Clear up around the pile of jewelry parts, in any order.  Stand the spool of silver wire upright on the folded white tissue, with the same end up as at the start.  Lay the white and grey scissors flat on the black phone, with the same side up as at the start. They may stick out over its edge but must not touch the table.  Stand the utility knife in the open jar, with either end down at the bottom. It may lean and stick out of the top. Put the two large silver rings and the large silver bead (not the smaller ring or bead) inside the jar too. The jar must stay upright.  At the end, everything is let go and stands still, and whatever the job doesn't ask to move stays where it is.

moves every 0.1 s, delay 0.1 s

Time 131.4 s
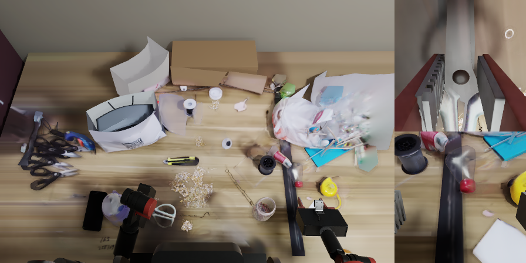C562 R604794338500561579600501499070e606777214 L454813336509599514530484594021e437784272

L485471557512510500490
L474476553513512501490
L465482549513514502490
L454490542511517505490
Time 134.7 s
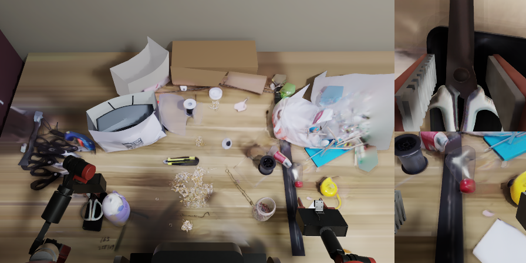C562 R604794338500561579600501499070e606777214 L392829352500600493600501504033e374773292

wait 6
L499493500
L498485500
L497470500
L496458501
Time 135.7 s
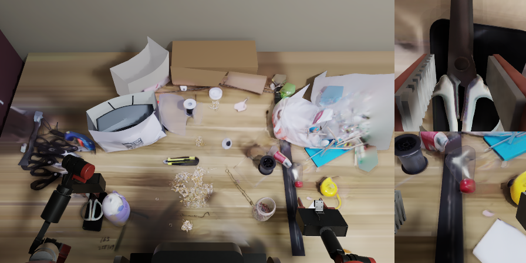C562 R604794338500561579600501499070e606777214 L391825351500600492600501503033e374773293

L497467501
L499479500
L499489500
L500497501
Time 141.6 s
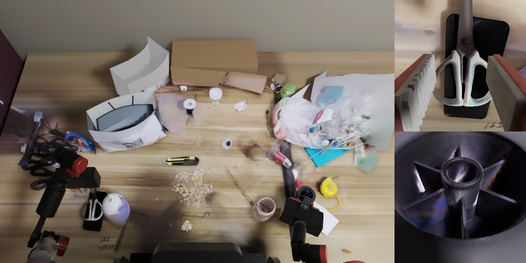C562 R607807344533554578592501460053e595779218 L390813352500600493600501503033e373770297

R548527473499488498490
R536535482499491499490
R527540490500494499490
R513530495
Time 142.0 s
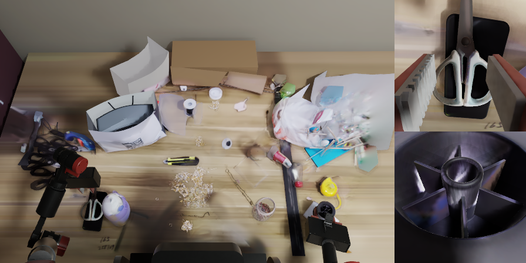C562 R625819334522553582597500474053e623765205 L390813352500600493600501503033e373770297

R504521498
R500508501
hold
hold
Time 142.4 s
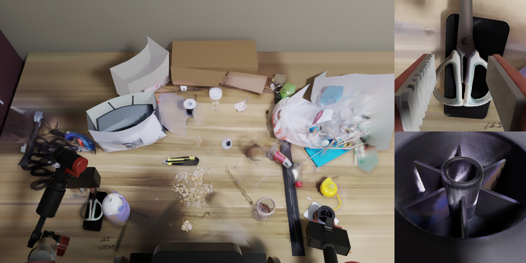C562 R627826333521553582597499476053e624764205 L390813352500600493600501503033e373770297

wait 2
R500502500
R500504500
R500505500
R500504500
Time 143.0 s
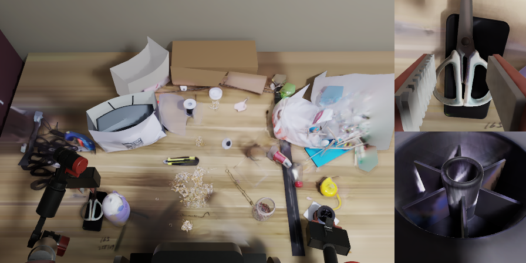C562 R627827333521553582597499476053e623765205 L390813352500600493600501503033e373770297

R500502500500500500518
R500501500500500500518
R500500500500500500512
hold
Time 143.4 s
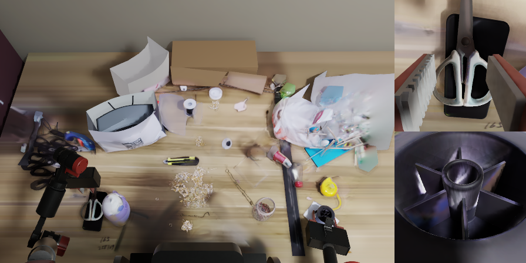C562 R627827333521553582597499476069e623765205 L390813352500600493600501503033e373770297

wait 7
R499496493
R497492487
R493485476
R491478467
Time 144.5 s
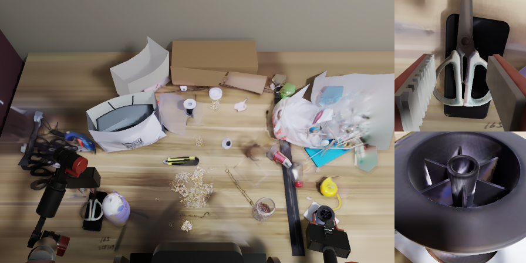C562 R625825329521553582597500476070e622762201 L390813352500600493600501503033e373770297

R491482476500503505500
R491487489500506510500
R486483498501513520500
R482480503501520530500
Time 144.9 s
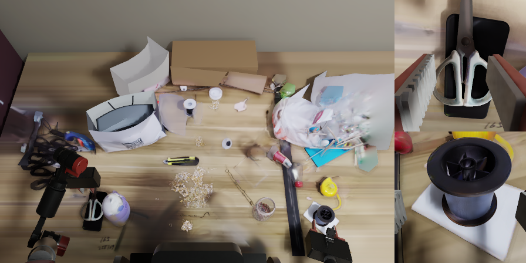C562 R621817321520555581594511469070e617755194 L390813352500600493600501503033e373770297

R479477507502522534500
R478476508502523535500
R478476508502523536500e455523512
R477475509503523536500e448524516
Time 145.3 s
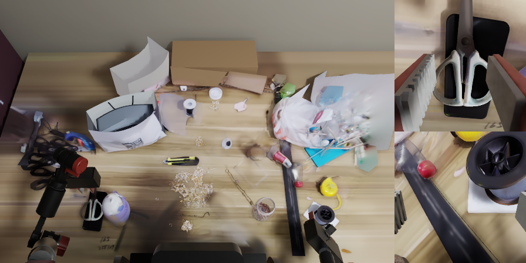C562 R612807324517563576561554442070e607761197 L390813352500600493600501503033e373770297

R476476509503524537500
R476475510503524537500
R476477510502524537500
R475480511502524536500
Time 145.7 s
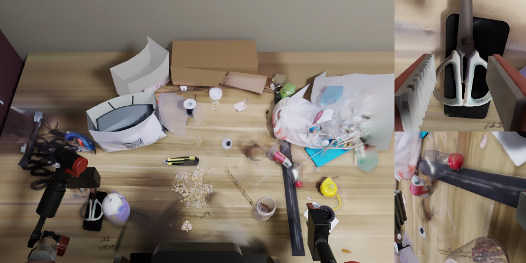C562 R602797328508567574500574433070e584771207 L390813352500600493600501503033e373770297

R474481512503523536500
R474482512503523536500
R478487511504500511500e482501515
R480489510506478487500e523508497
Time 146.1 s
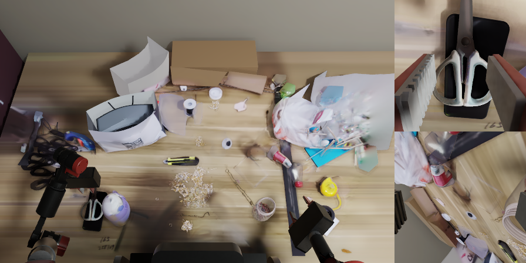C562 R591789333497565576447564443070e566774220 L390813352500600493600501503033e373770297

R482492509507470478493
R482493509508467475493
R482493509509467474492
R482494510509467474495
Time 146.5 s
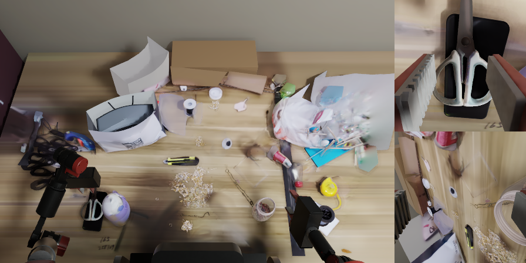C562 R583785337483560578498579439063e584780222 L390813352500600493600501503033e373770297

R481495510508466474493
R481496510508466474494
R481497511509466474493
R480497511509466473495e541504555
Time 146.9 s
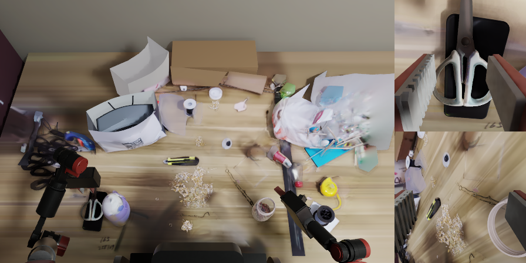C562 R574783341466560573556575465055e608785236 L390813352500600493600501503033e373770297

R481497510509467474493e532500559
R480498510509466474494
R481499509508466474493
R481499508508467474495
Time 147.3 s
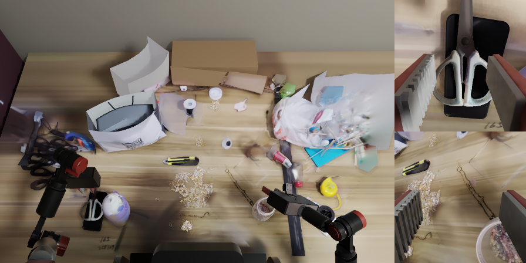C562 R564783345456567560588547512047e622785260 L390813352500600493600501503033e373770297

R481500507509467474493
R482501505509466474494
R484502504507471477494
R486502504506476481500
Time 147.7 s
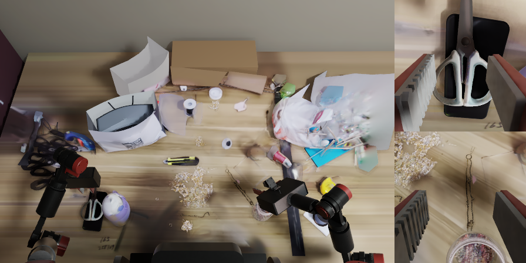C562 R556784347457577547580508560040e625779284 L390813352500600493600501503033e373770297

R476505502502486488500
R468508501498496494500
R455516494495499495500
R445523488493500494500
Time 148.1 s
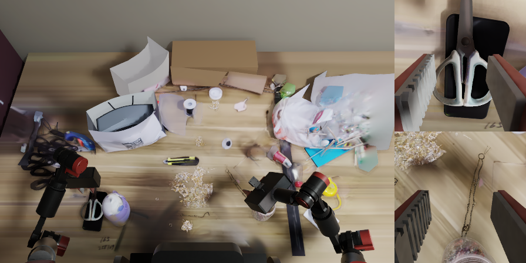C562 R545787347463584540568495573038e616776298 L390813352500600493600501503033e373770297

R442527483493499494500
R444528481493499494500
R444529479493499494500e444503496
R444529479493500494500e444501492
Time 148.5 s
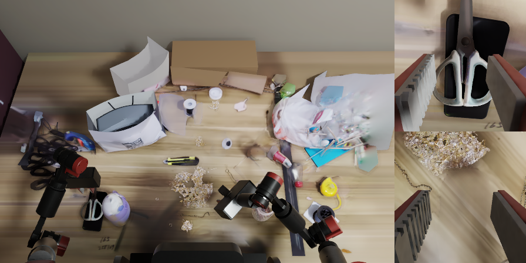C562 R521799340471591531568497573038e594776302 L390813352500600493600501503033e373770297

R444530479492500494500
R444530479493499494500
R445529480493500494500
R444529479493500494500
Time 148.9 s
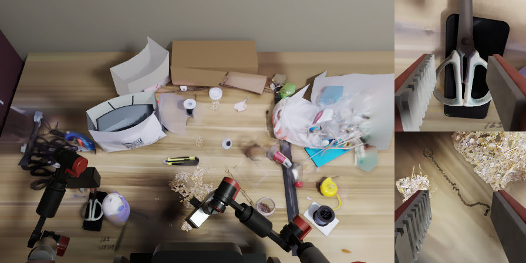C562 R498813331480596520568499573038e571774299 L390813352500600493600501503033e373770297

R448526480494499495500
R452524482494500495500
R466517488496500496500
R478509492498499498500
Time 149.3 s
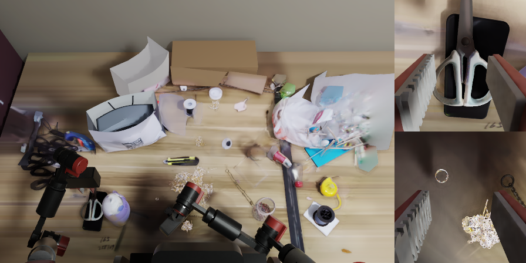C562 R477824323488599511568500573038e552767295 L390813352500600493600501503033e373770297

R490504496
R498501499
hold
hold
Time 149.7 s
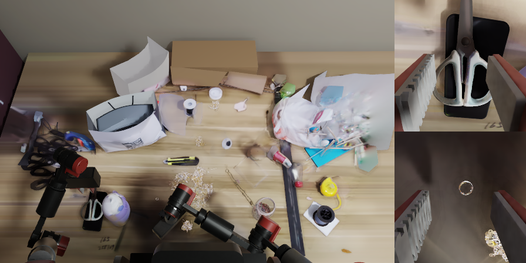C562 R474826322489599509568500573038e547764293 L390813352500600493600501503033e373770297

R498503504
R497507508
R498510506500500500484
R499512503500500500484
R500507501499500500492
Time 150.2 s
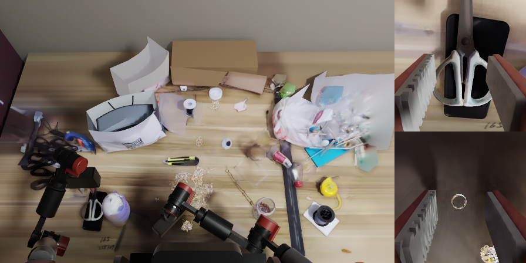C562 R473829324489599510568500573027e546763294 L390813352500600493600501503033e373770297

hold
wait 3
R500501500
R499502500
R499503500
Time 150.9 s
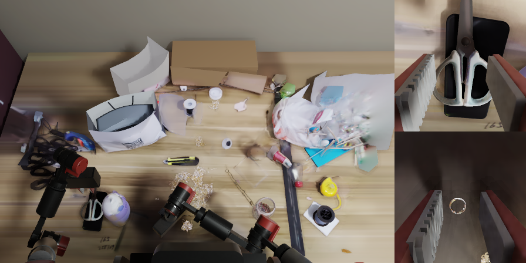C562 R473831324490599509568501573023e546763294 L390813352500600493600501503033e373770297

R500503500
R500502500
R500502500
R500503500
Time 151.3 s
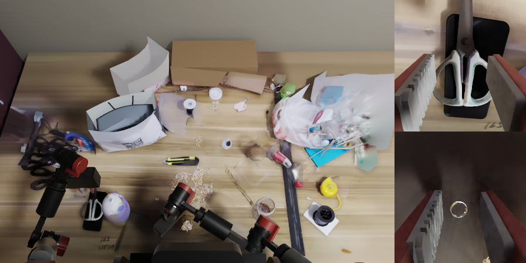C562 R473831324489599509568501573023e546763294 L390813352500600493600501503033e373770297

R500503500
R500503500
R500503500
R500503500
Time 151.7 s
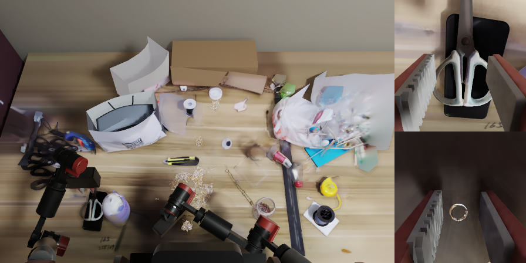C562 R473833325489599509568501573023e546763293 L390813352500600493600501503033e373770297

R500503500
R500502500
R500500500
hold
R500499500
R501499500
hold
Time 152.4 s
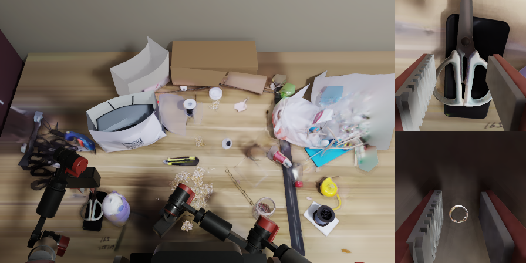C562 R472833324489599509568501574023e546763293 L390813352500600493600501503033e373770297

hold
hold
R500501500500500500486
R500501500500500500485
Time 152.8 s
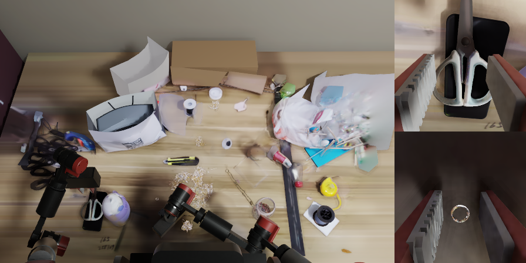C562 R472833324489599509568501574019e546763293 L390813352500600493600501503033e373770297

R500501500500500500493
hold
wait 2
R501492500
R502484500
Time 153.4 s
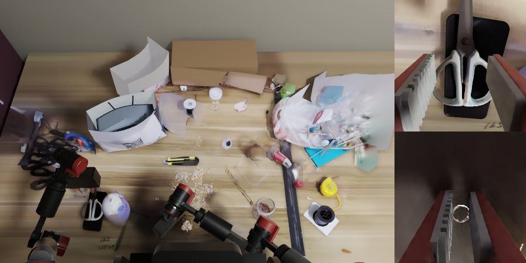C562 R473833324489599509568501574010e547763293 L390813352500600493600501503033e373770297

R516475502
R531467504
R545464506500499499500
R551462506
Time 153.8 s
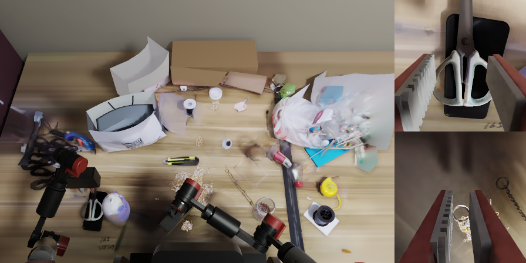C562 R482820325489599509567500574010e553766297 L390813352500600493600501503033e373770297

R555464507
R556467507500499500500
R559473507
R562477508500499500500
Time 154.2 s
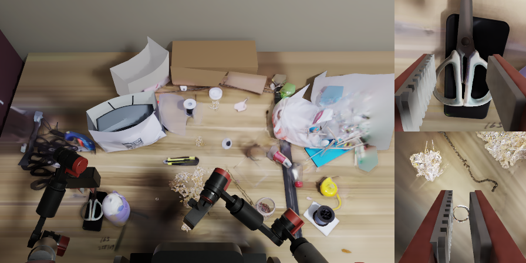C562 R505806327489599508566501575010e568770303 L390813352500600493600501503033e373770297

R564484508500498500500
R565490508
R566495508500500499500e546508498
R566499508499499499500e548507494
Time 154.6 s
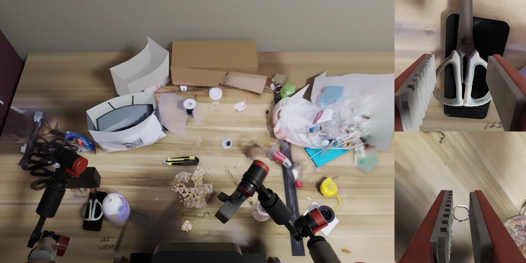C562 R532799331489599508564500577010e587773306 L390813352500600493600501503033e373770297

R566499507
R566498507
R553496506500500499500
R541493504
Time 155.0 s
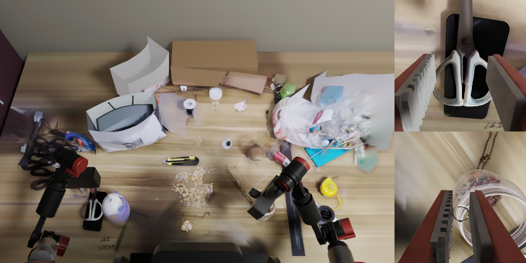C562 R559798334490599507563501578010e606774304 L390813352500600493600501503033e373770297

R523500503
R511509502
R503507501
hold
